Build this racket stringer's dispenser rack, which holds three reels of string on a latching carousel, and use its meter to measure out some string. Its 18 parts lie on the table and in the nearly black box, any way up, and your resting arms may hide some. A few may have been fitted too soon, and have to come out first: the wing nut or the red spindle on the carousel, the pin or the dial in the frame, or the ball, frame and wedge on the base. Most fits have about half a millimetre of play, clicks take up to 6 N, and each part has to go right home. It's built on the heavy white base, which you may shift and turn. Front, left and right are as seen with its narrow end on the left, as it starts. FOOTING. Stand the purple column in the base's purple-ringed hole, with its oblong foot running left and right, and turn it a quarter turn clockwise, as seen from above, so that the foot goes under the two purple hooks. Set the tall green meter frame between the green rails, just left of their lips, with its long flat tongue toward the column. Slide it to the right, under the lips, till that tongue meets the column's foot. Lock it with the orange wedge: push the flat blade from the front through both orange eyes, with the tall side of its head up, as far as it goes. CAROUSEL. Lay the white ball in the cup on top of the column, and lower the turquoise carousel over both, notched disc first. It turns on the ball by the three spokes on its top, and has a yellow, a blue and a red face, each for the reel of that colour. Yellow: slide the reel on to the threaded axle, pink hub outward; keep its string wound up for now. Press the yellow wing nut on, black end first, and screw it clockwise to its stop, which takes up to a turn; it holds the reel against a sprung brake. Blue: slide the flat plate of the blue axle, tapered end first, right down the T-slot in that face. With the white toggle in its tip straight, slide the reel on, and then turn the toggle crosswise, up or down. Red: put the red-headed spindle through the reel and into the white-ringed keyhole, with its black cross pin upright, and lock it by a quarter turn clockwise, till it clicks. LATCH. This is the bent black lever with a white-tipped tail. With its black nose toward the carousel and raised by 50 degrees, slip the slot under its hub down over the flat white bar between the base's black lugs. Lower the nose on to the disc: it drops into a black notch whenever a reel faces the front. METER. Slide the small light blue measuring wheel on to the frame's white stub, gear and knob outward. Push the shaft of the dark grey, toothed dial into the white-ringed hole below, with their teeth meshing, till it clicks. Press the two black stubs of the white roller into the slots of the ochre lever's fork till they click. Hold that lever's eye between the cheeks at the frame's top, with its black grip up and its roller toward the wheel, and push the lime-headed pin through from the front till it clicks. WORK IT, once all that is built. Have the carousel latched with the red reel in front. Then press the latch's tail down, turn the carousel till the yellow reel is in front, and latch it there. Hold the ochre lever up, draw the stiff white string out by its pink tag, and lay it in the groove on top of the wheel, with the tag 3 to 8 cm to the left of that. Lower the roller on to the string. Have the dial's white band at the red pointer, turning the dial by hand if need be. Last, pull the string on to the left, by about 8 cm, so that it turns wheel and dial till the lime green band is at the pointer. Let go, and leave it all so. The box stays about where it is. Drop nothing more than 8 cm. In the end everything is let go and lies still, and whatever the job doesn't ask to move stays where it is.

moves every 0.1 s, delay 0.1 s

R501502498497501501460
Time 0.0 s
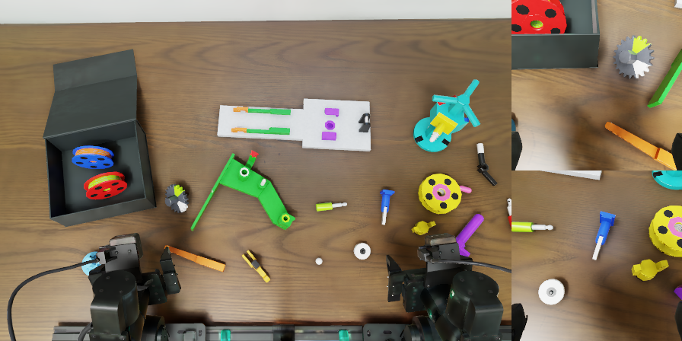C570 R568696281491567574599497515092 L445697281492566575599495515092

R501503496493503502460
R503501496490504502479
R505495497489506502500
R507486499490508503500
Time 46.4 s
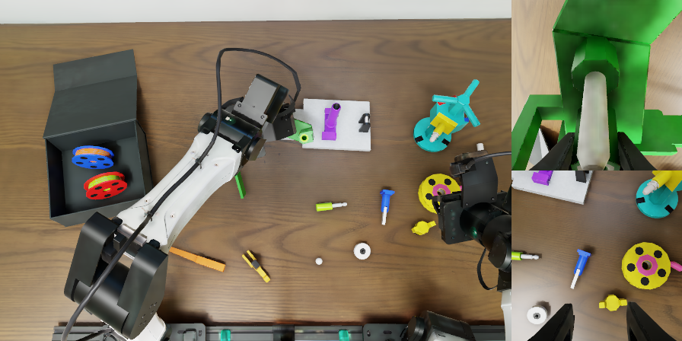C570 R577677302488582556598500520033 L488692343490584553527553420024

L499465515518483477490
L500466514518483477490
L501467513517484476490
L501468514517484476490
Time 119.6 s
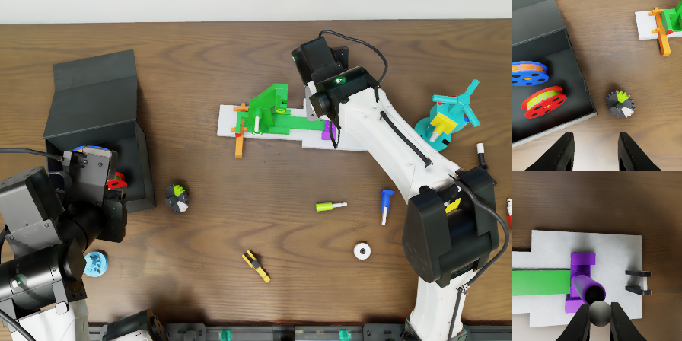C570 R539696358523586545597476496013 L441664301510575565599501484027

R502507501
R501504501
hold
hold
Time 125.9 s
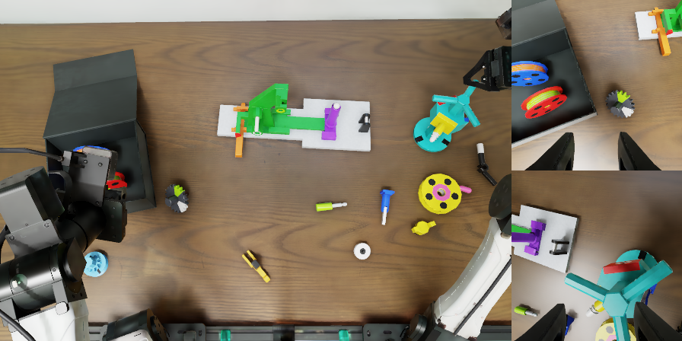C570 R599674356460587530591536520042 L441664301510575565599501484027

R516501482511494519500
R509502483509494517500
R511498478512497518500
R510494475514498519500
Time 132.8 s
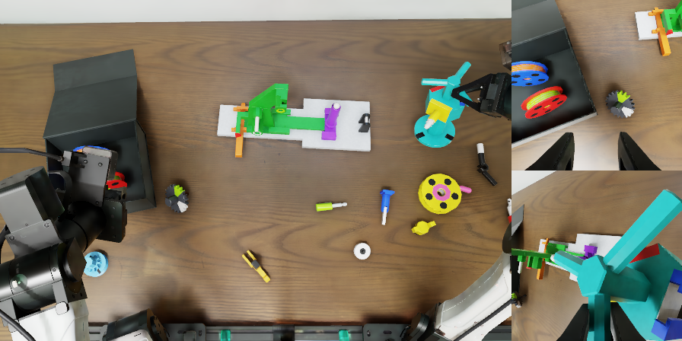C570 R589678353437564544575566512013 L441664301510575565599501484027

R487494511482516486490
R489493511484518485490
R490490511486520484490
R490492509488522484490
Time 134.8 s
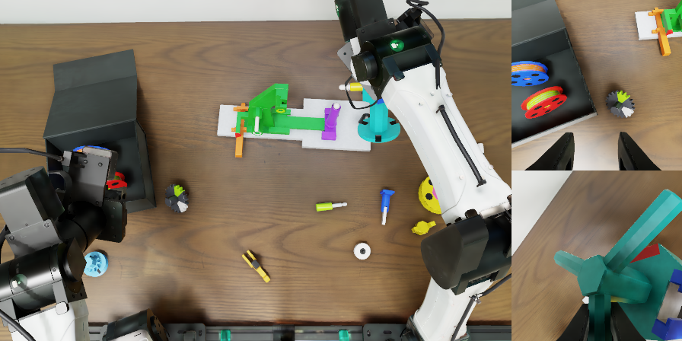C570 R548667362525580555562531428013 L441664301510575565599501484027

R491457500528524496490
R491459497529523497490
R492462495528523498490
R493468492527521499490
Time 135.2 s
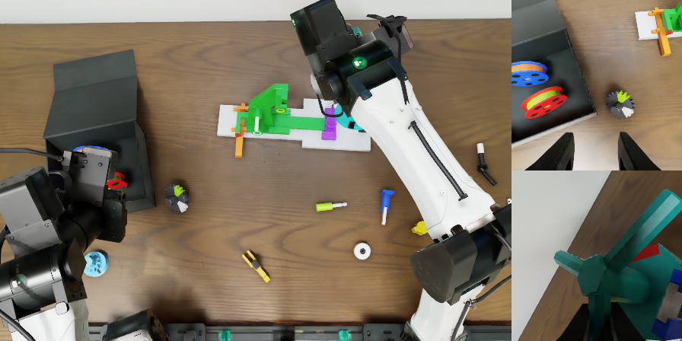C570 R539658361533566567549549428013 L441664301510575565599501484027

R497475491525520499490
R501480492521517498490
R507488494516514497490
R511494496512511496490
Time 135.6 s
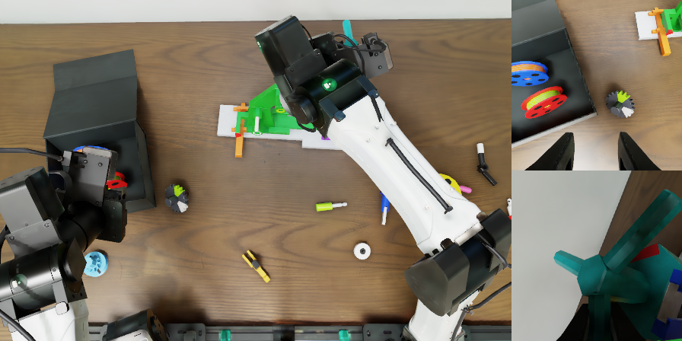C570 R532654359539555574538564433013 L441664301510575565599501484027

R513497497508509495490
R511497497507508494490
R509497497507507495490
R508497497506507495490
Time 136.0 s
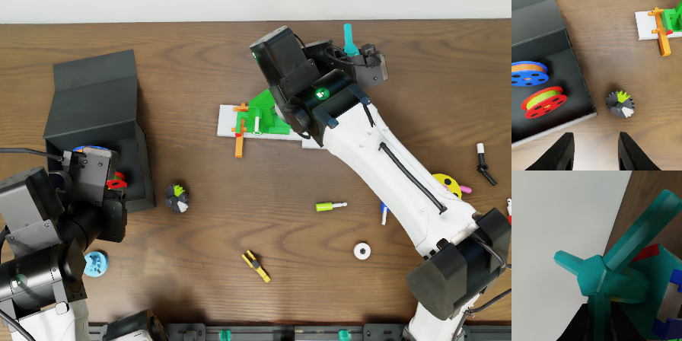C570 R532656359542551575534568435013 L441664301510575565599501484027

R509497496506506495490
R510494498506506495490
R511493498505506494490
R511490498505506494490
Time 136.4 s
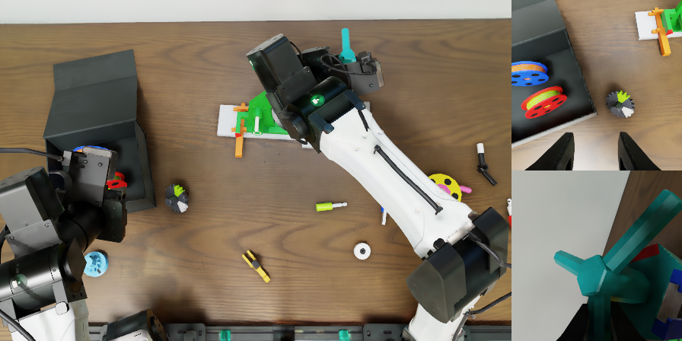C570 R532659358542550576533570436013 L441664301510575565599501484027

R510490499505505494490
R510490499504505494490
R510490498504505494490
R509490499504505495490
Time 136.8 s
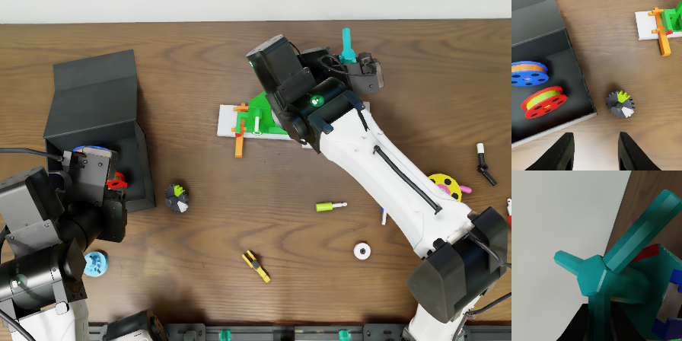C570 R532658358544548576533570437013 L441664301510575565599501484027

R508492499503504496490
R505494499502503497490
R503496499
R501497500
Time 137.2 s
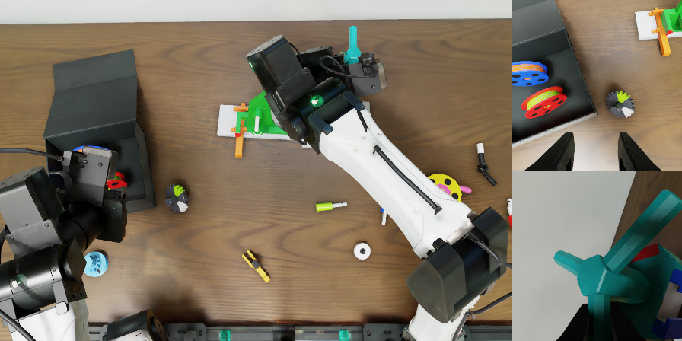C570 R534657358548545575533570437013 L441664301510575565599501484027

R499498501
R499498501
R499499501
R499499501
R499499501
R499498501
R499499501
R499499501
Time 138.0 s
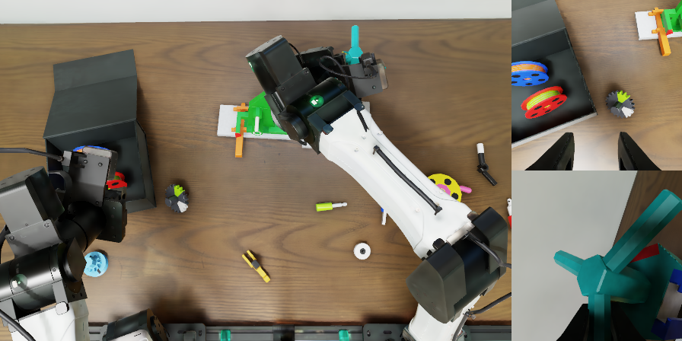C570 R535656358549544575533570437013 L441664301510575565599501484027

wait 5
R500504501
R501507501
R501507501
R502511501499501500490
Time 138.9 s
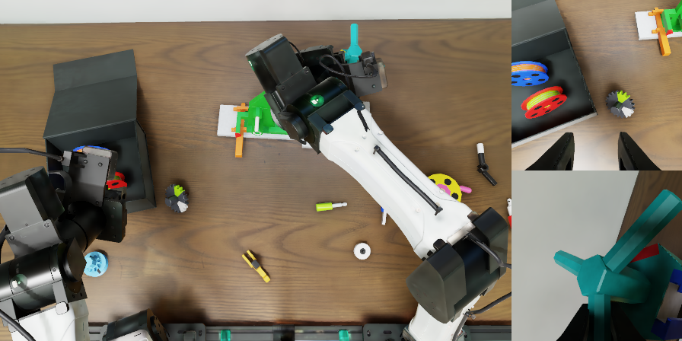C570 R534656358548543576533572438013 L441664301510575565599501484027

R503515500
R504516500
R504516499
R504516498497501499490
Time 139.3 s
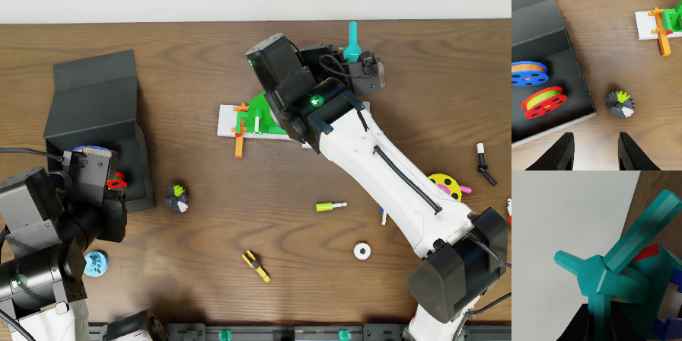C570 R534656359548543577532573439013 L441664301510575565599501484027

R503514498497501499490
R503514498497500499490
R503513498497500498490
R503511499497500498490
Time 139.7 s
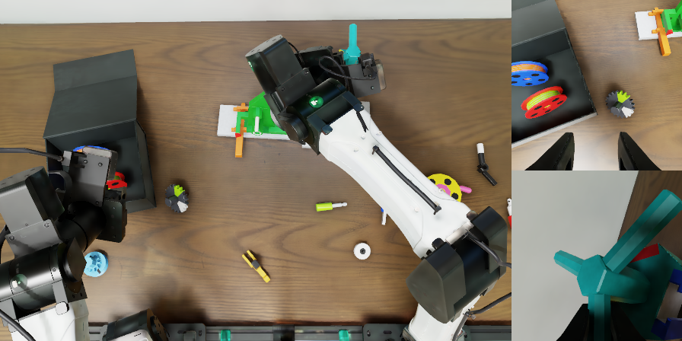C570 R534657358548544576531572439013 L441664301510575565599501484027

R502505499
R501503500
R501503500
R501502500
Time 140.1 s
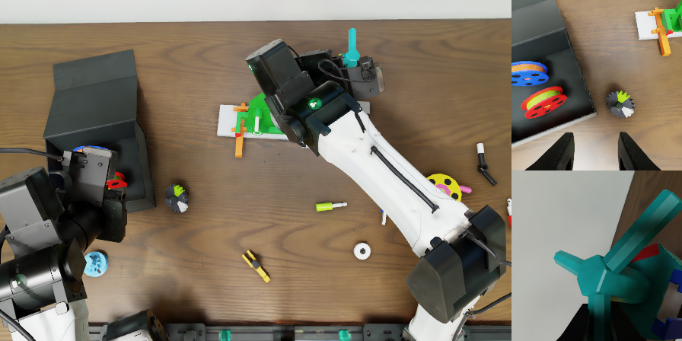C570 R534659358548544576532571438013 L441664301510575565599501484027

R501502500
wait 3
R502503501
R504505501
R503508501
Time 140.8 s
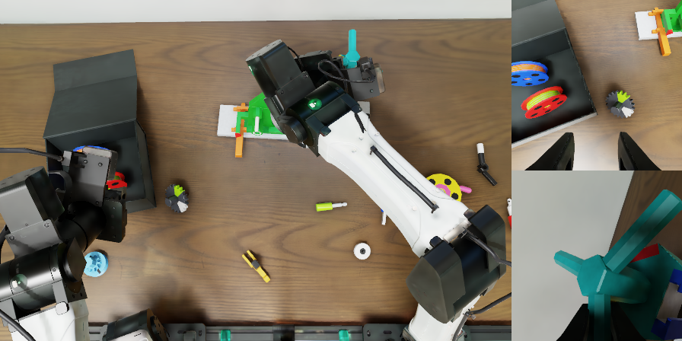C570 R534660358548545575532571437013 L441664301510575565599501484027

R503507501
R501503501
R501503500
R501504501
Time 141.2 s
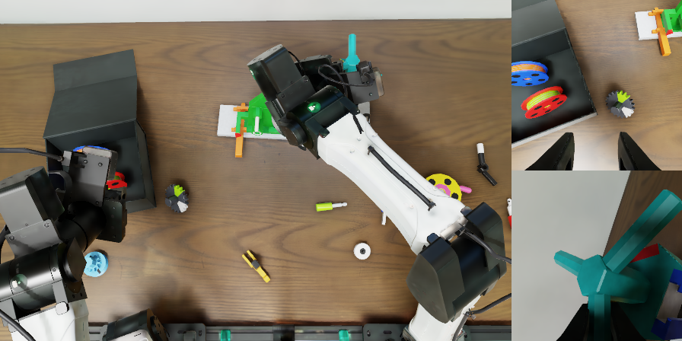C570 R535663358548545575533570437013 L441664301510575565599501484027

R501503500
hold
R501498500
R501498500
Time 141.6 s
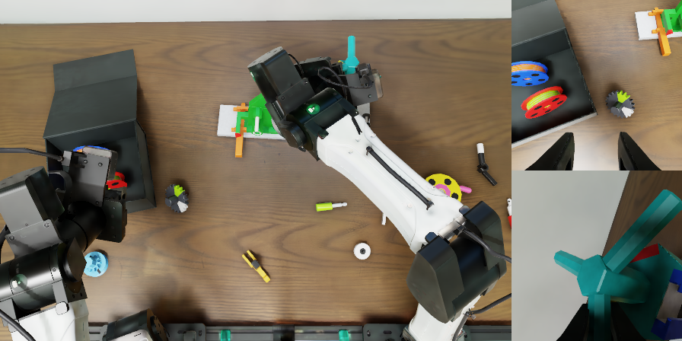C570 R535664358548545575533570437013 L441664301510575565599501484027

R501498500
R501498500
R501498500
R501498500
R501498500
R500498500
R500498500
R500497500
R500497500
R500497500
R500497500
R500497500
R500498500
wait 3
R499502500
R499505500
R499508500499500500490
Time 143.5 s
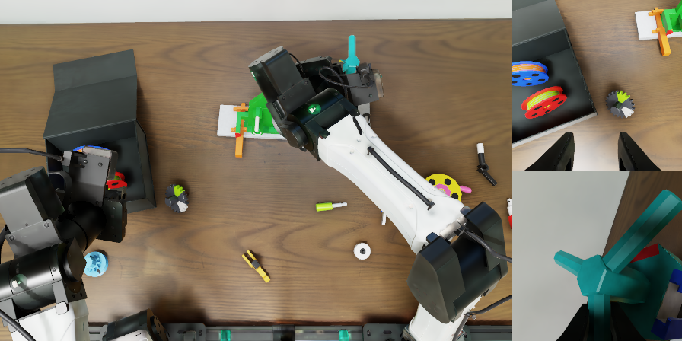C570 R535664358548545575533571437013 L441664301510575565599501484027

R498511499
R498514499498500499490
R498517499
R497516499498499499490
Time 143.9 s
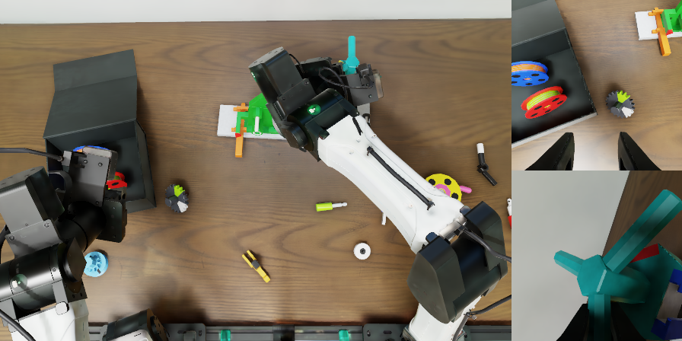C570 R535665358548545575533571437013 L441664301510575565599501484027

R497517499
R497518499
R497518499
R497516498
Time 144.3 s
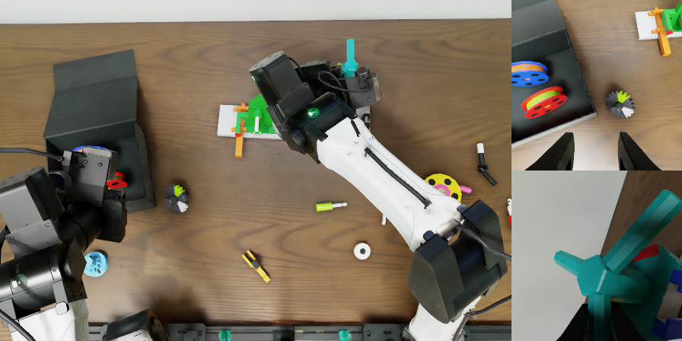C570 R535667358548545575533571437013 L441664301510575565599501484027

R496516499
R496518499
R496520499
R496519498497499498490
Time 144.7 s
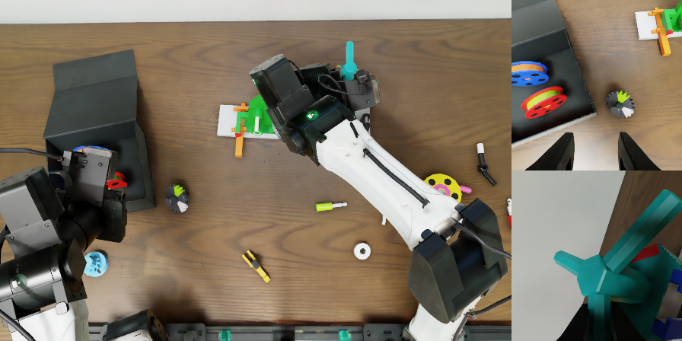C570 R535668358548545576532571438013 L441664301510575565599501484027

R496519499497499498490
R496520499
R496522499
R496521499497500498490
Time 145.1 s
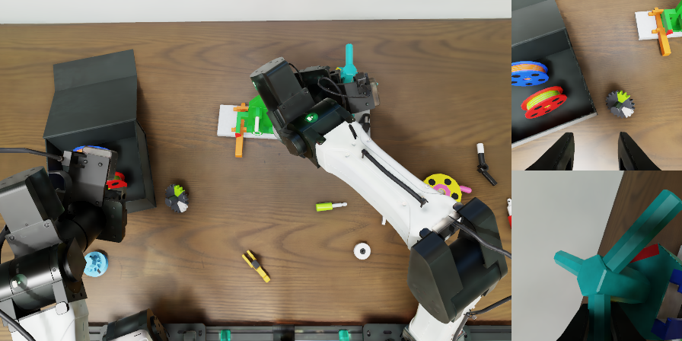C570 R535670358548545576532571438013 L441664301510575565599501484027

R496522499497500498490
R496524499497500498490
R496527499497500498490
R496525499497500498490
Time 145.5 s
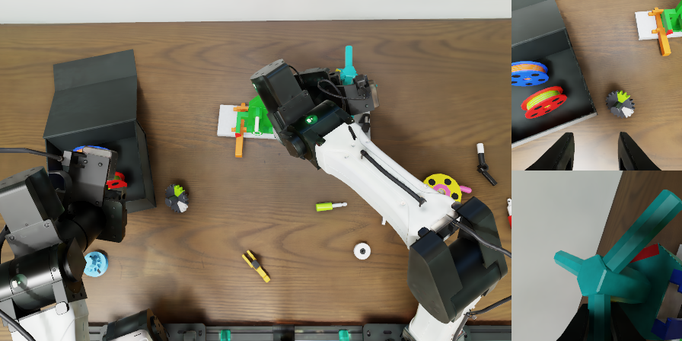C570 R535671358548545576532571438013 L441664301510575565599501484027

R496526499497500498490
R496527499497500498490
R497530499497500498490
R497528499497500498490
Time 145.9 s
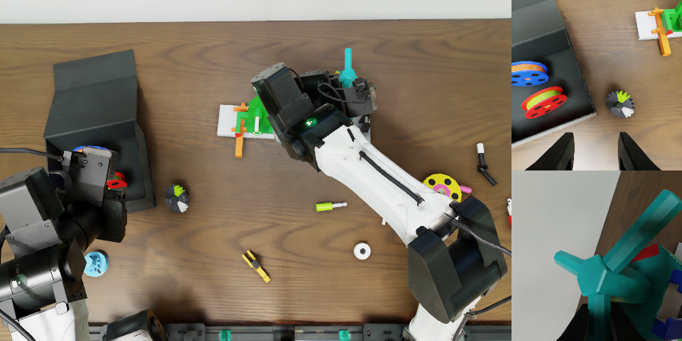C570 R535674358547544576532572438013 L441664301510575565599501484027

R497527499497500498490
R496527500496500498490
R496526500496500497490
R496526500496500498490
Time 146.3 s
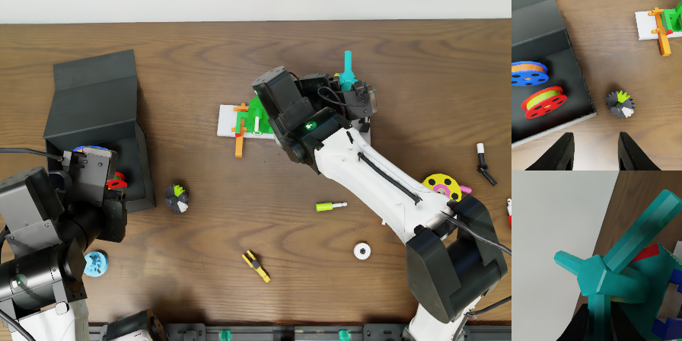C570 R535675358547544576532572438013 L441664301510575565599501484027

R496527500496500498490
R496528499496500498490
R495526500497500498490
R495523500498500498490
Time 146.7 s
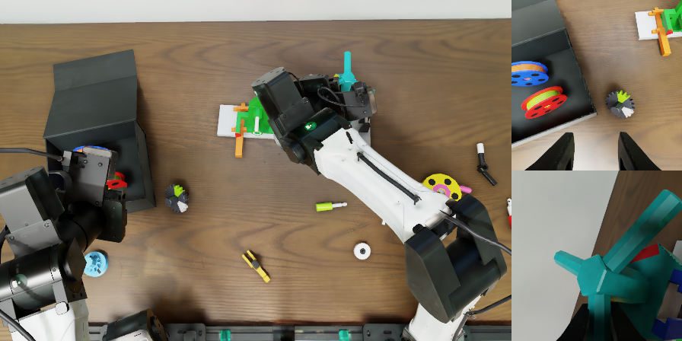C570 R535676358547544576532572438013 L441664301510575565599501484027

R496522500497500498490
R496521500497500498490
R496521500497500498490
R496521500497500498490
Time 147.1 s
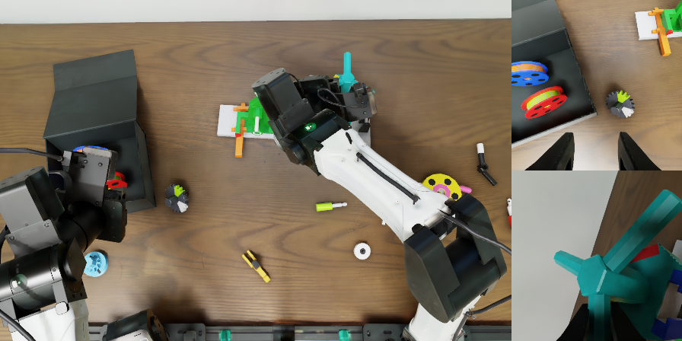C570 R535676358547544576532572438013 L441664301510575565599501484027

R496521500497500498490
R496520500497500498490
R497518500498500498490
R498512499
R498505499
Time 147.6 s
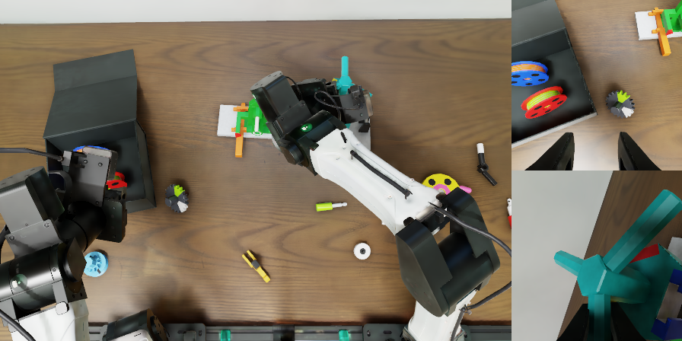C570 R535681358548545575533571437013 L441664301510575565599501484027

R499502499
R499502499
R499502499
R499502499
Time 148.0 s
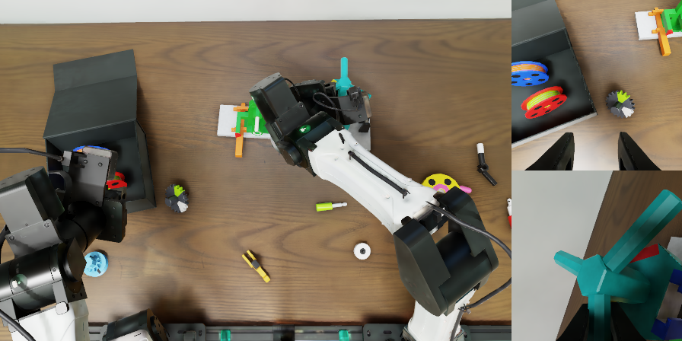C570 R534681358548544575533571437013 L441664301510575565599501484027

R500502500
R500502500
R500502500
R500502500
R500502500
R500502500
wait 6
R500495501501501501490
R501488503504501501490
R501488503504501501514
R501488503504501501514
R502489502503501501511
